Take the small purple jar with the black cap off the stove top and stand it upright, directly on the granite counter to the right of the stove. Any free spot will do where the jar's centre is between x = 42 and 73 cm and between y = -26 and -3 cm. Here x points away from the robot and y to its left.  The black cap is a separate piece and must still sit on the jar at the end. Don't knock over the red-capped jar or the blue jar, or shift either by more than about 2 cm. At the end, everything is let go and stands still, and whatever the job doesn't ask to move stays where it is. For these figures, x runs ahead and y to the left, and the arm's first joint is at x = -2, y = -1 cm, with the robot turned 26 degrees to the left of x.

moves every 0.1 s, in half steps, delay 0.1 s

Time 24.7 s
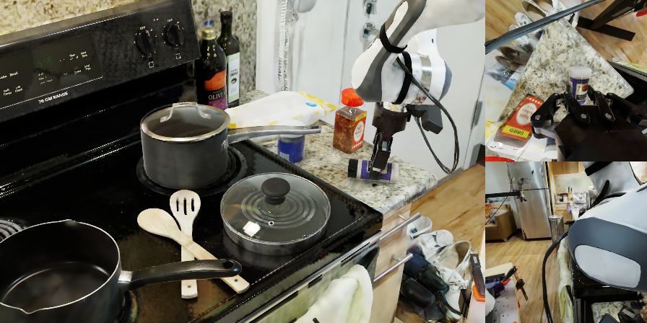C532 R577699562487599503482501402046e611553484

R506508492
R503502495498500499521
R498498499500500500521
R498498499500500500521
R497496501500500500513
R496490500497500488500
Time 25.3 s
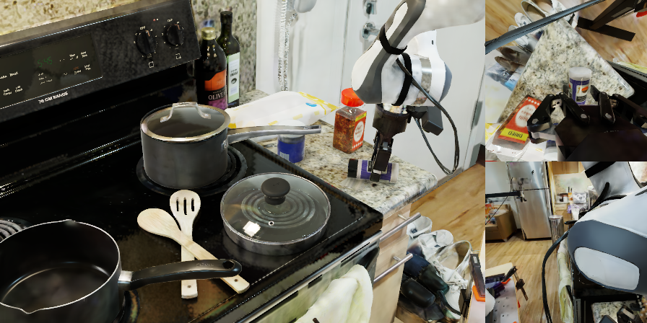C532 R578700562488599503482501402067e610554485

R495484502495500473500
R495480502491500458500
R492478503490504451500
R493478505490504446500
R500482509492506443500
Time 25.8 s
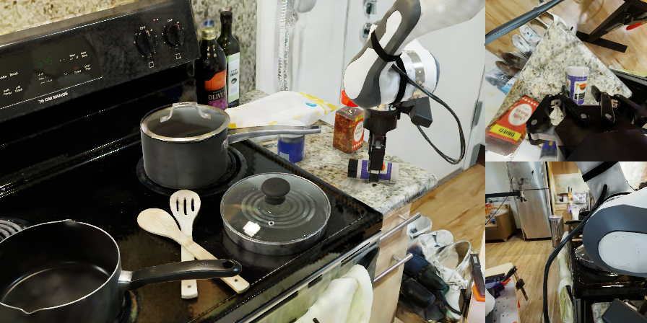C532 R576699560506600498485499401066e604555484

R506484514495506442500
R509486518496506440500
R510488520497506438500
R511488523497506437500
R510486525499504437500
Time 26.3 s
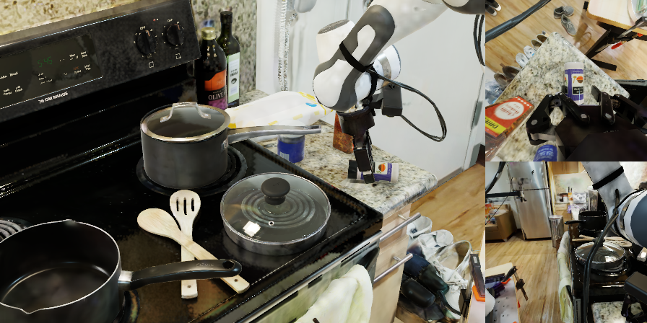C532 R575700559536593490485495401066e593563485

R512484526500504436500
R511484528502504436500
R510482529503504435500
R508478533507502450500
R508472535511502463500
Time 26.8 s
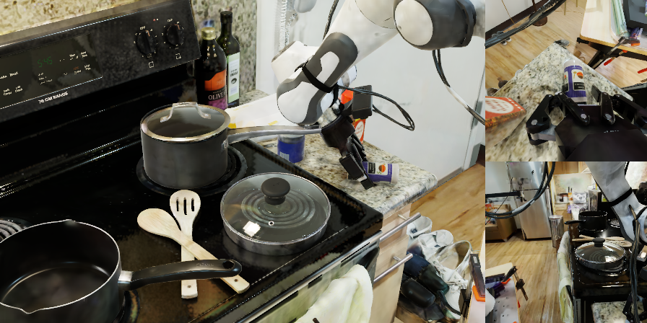C532 R575703558561577483484492402066e582574488

R500500500500500500500
hold
R501498498
R501496498
R499494497
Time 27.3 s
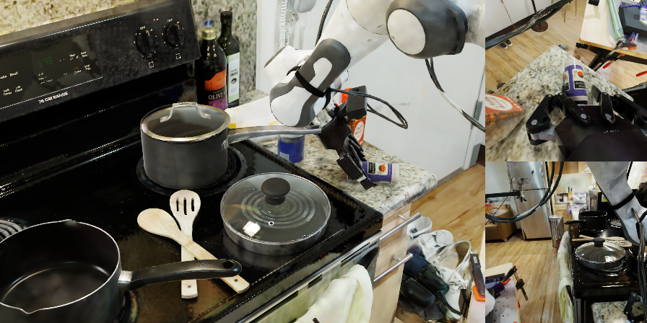C532 R576702558562576483484491402066e581577489

R499492497
R499492497
R499490497
R500488496
R500488496
R499480502509500500500
R497474507512496497500
R497472512518494495500
R496468518523492493500
R497470514521494493500
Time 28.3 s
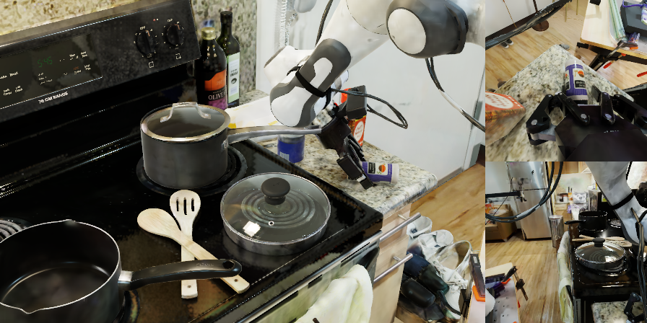C532 R575703559562577486487492401066e581576489

R501468512519496494500
R506468510516500494500
R509468509516500494500
R509468509516500494460
R509468509516500494460
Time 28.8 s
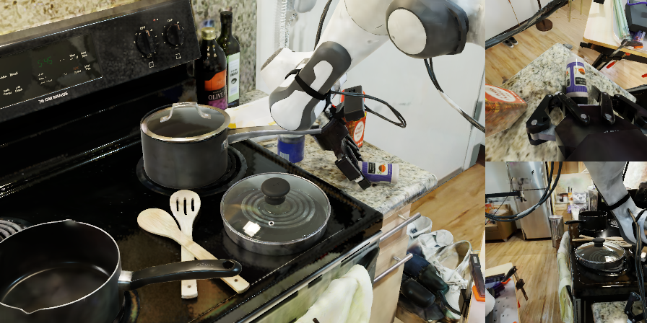C532 R574703560563577489489496401062e580575487

R508468506512502494460
R506474501509502495460
R504482500505502498460
R504488502503502499460
R504494502500500500460
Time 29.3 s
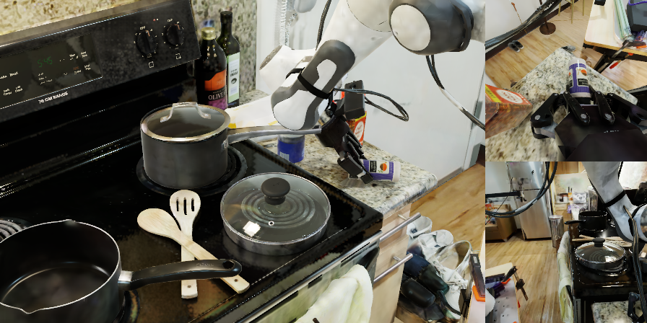C532 R575699560564576493488501401047e581573485

R501498503
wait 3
R499492502
R502484501
R506466501
R512452499
R513438495
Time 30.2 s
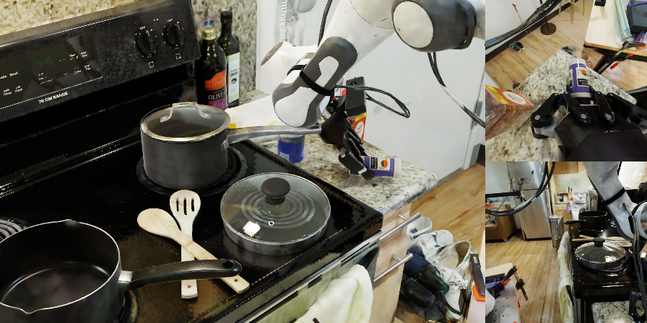C532 R575697561564577495488503401047e582571484

R513428491
R512426488497502505490
R511428487497500514490
R511440486498500521490
R513454486500500527490
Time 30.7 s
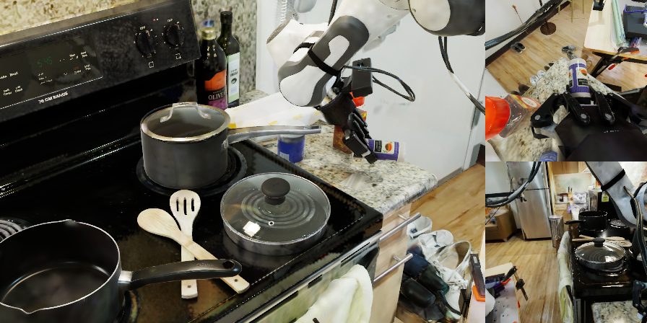C532 R577685561561579495486504401047e588564482

R511468487501500534490
R509476486501500538490
R506480487501500543490
R503478486501500547490
R498476486502502550490
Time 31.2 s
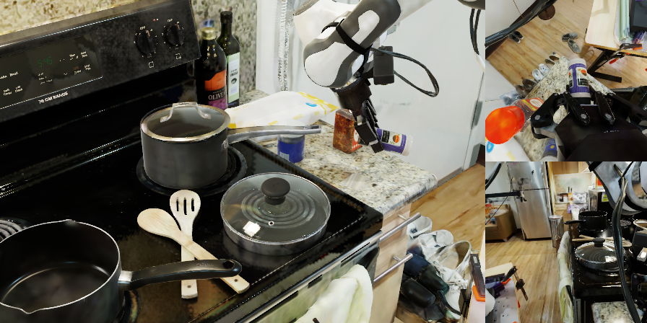C532 R578680561544590499485506401047e599554477

R496474485502502550490
R494474486503502553490
R491474487505500554490
R489476490505500554490
R488476492505502554490
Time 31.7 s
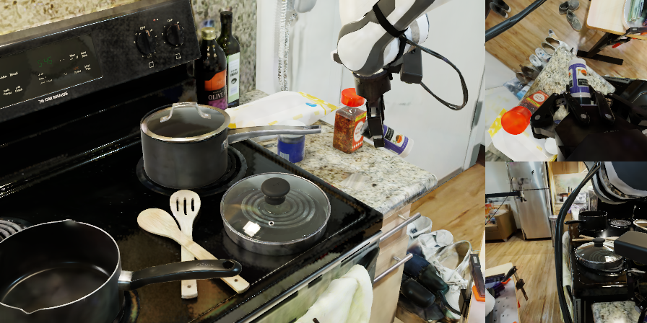C532 R578677560516599503482506402047e612547472

R487476496507502554490
R486478497510502554490
R485478499510500552490
R484480501510500552490
R482482505510500552490
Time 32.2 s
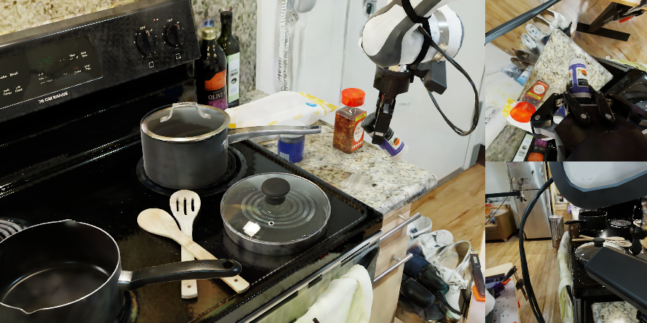C532 R576675559485599507478504402047e620544467

R481482506511500550490
R481486511512502548490
R480486513515502547490
R480488515516502545490
R481490517515502543490
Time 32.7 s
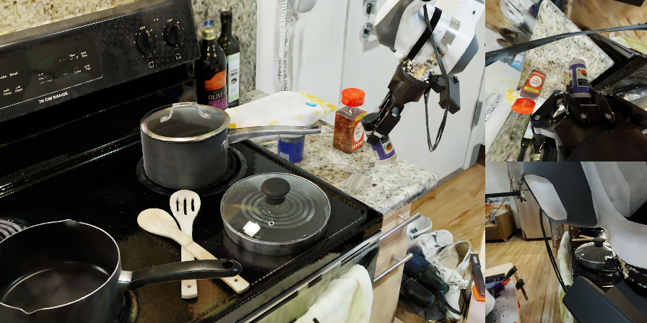C532 R572675558456589512475501403047e623543466

R480492519516500541490
R475494519514500540490
R479498521512500539490
R482502523513500537490
R488506525512502535490
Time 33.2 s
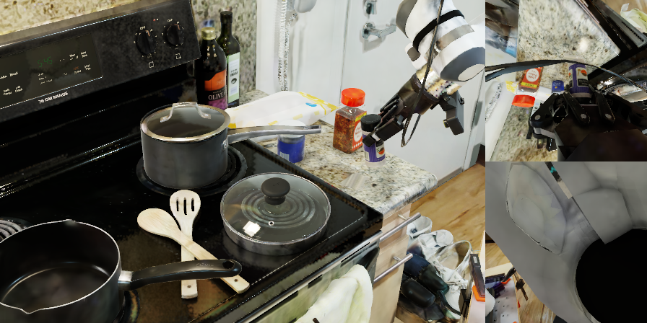C532 R570675557437576517474500403047e623543468

R491508527513502533490
R495514529510502525490
R496516531510502516490
R496516531508502511490
R493514532507502508490
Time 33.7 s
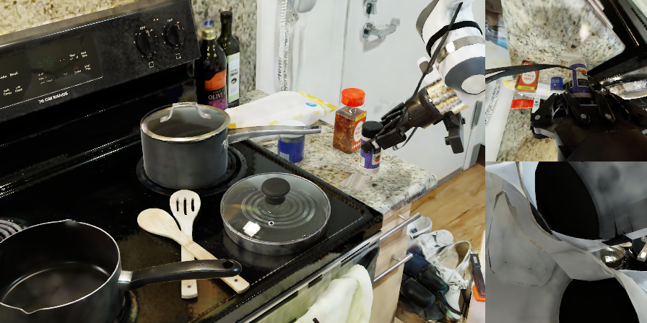C532 R570679556429568519473499404047e621545472

R492508534508502506490
R493508537508502506490
R495508538508502506490
R493510537508502506490
R495506538508502506490
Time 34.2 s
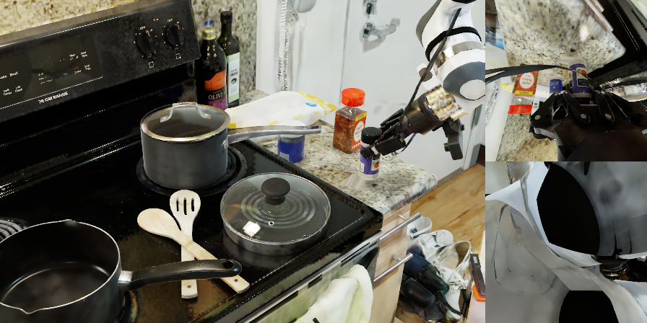C532 R569681556429568518474498404047e619546473

R494502539510502507490
R494498539510502507490
R494494539510502507490
R495494538508502506490
R495492538508502506490
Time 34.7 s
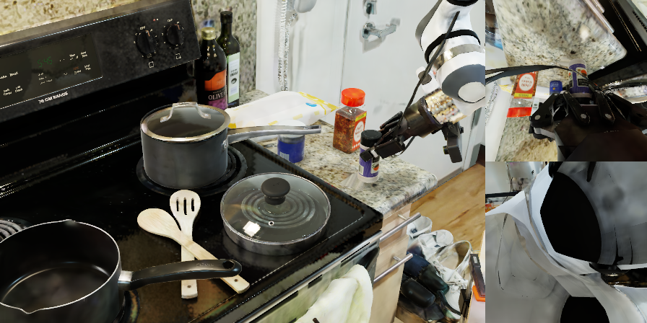C532 R569682557428567519474499404047e618547475

R496496531506502505490
R498500521
R497502510
hold
R497500496
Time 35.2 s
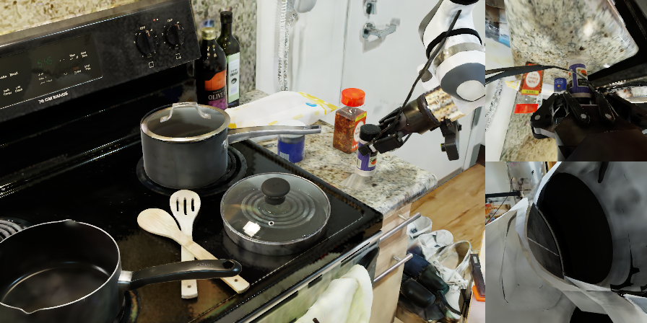C532 R569682561427565521473501404047e617547477

R497498496
R498498495
R498498495
R498498495
R500498496
R502498496
hold
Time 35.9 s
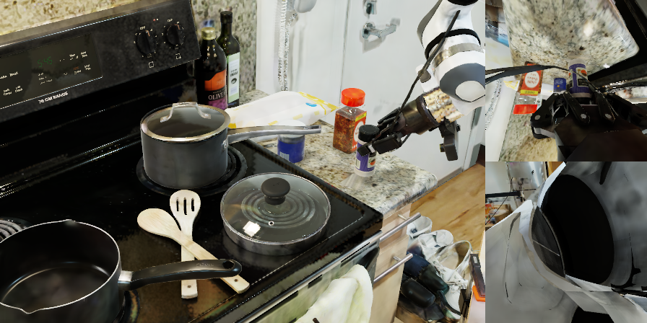C532 R569682561427565521473501404047e617548477

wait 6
R500496500
R500496500
hold
hold
hold
hold
hold
R502508501
R502514501
R501514503
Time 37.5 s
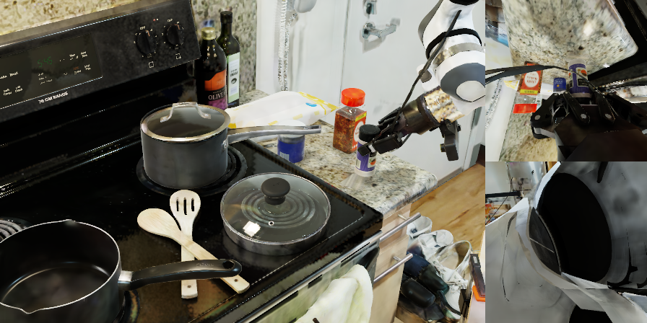C532 R569682560427565521473501404047e617547477

R499520502
R499526502
R498528504
R498530504
R498532504
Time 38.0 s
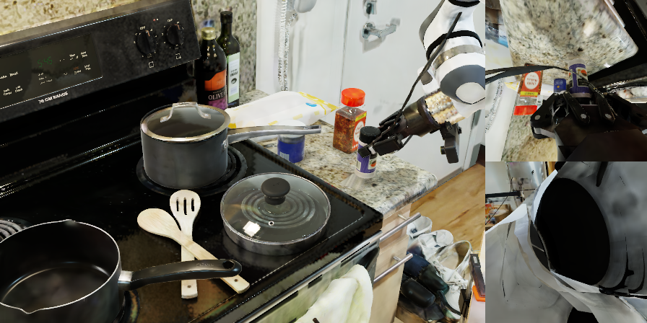C532 R569683560427565522471500404047e617548477

R497530505
R497530507
R494530508
R494528508
R493528510
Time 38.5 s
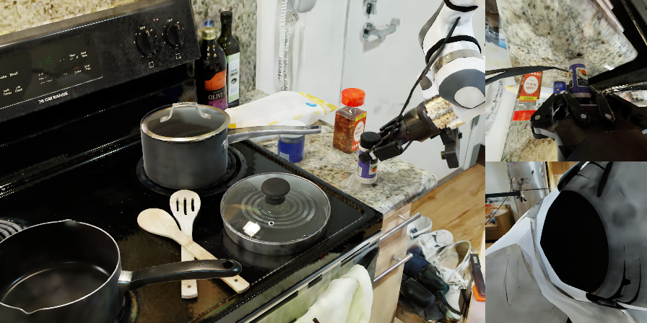C532 R570686559428565522471500404047e616549479

R492526512
R492526512
R492526512
R492528512
R491528514
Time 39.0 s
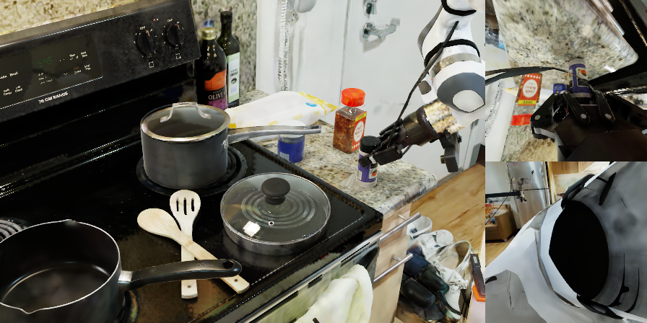C532 R569688559428565522471500404047e615549480

R492532512
R500500500500500500490
R500500500
hold
hold
R500500500500500500531
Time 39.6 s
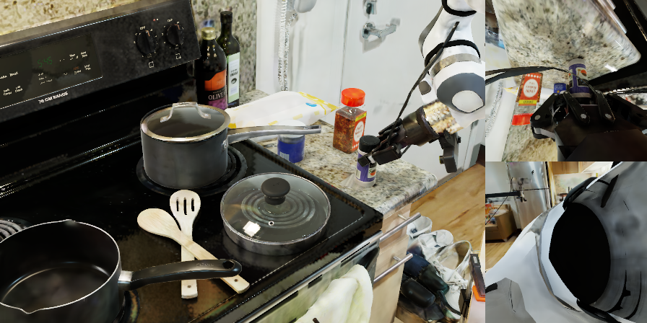C532 R569688560427565523471501404047e615550480

R500500500500500500531
R500500500500500500531
R501502498500500500522
R502506496498500499513
R502506496
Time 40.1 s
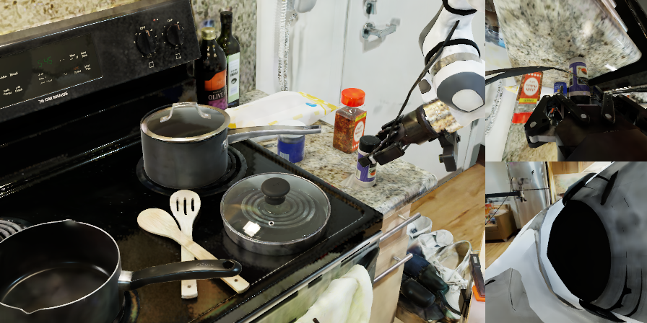C532 R569687560427564523471501404077e615549480

R501506498
R500504500
R502504501
R502504501
R500504500
R500504500
hold
R513492495500500500511
R526480493500500500511
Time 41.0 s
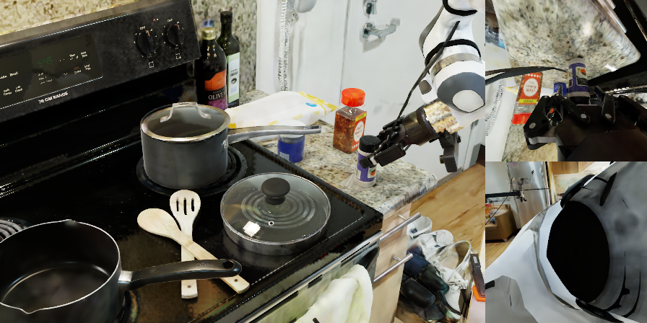C532 R569688560427565523470501404080e616549479

R542452487500500500508
R551422482
R541392484
R528370484
R513366482
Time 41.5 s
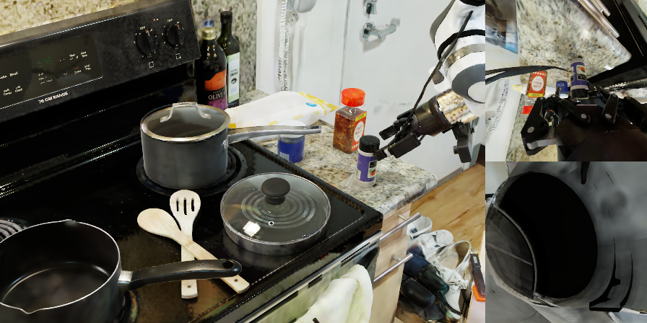C532 R576678560428566523470501405088e622545473

R508370479
R506408478
R504446478
R503478479
R504496482
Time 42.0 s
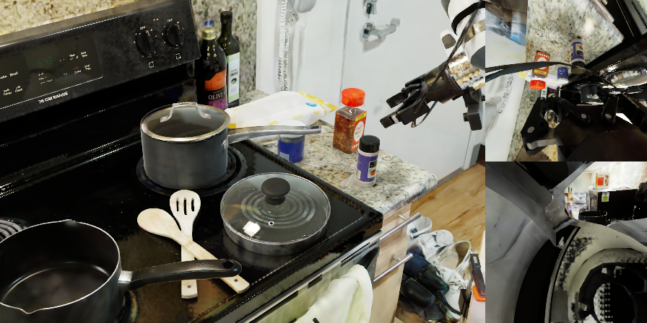C532 R577662559427564525469502405088e632541460

R503502488
R504500491
R503498495
R502496496
R499494497
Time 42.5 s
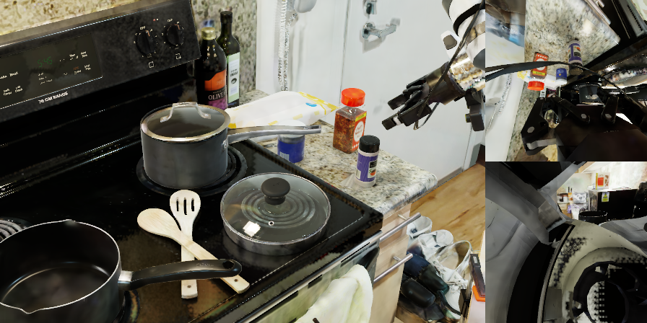C532 R578663558428565523470501405088e633541459

R497496496
R497496496
R496498498
hold
hold
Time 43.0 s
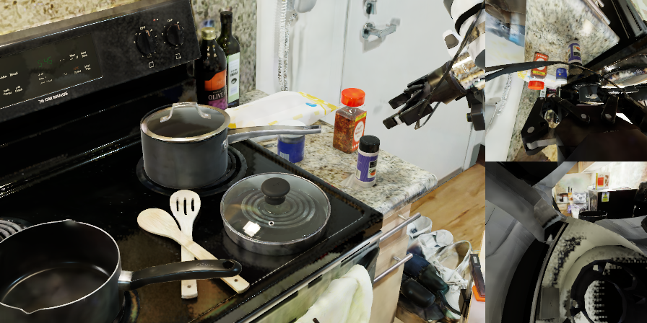C532 R578662557427565523470501405088e634540459

hold
hold
hold
hold
hold
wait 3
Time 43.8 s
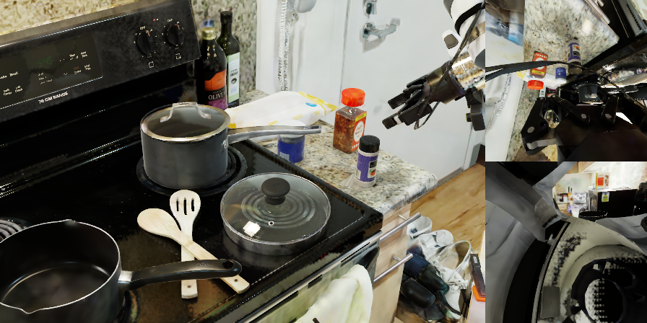C532 R577662557427565523470501404088e634540459

hold
hold
hold
hold
hold
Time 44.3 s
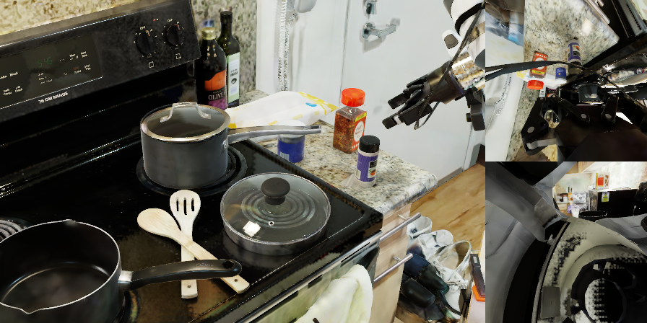C532 R577662557427565523470501404088e634540459

hold
hold
hold
hold
hold
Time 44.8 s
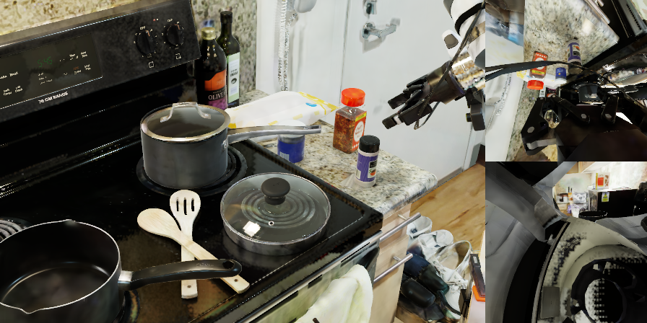C532 R577662557427565523470501404088e634540459

done
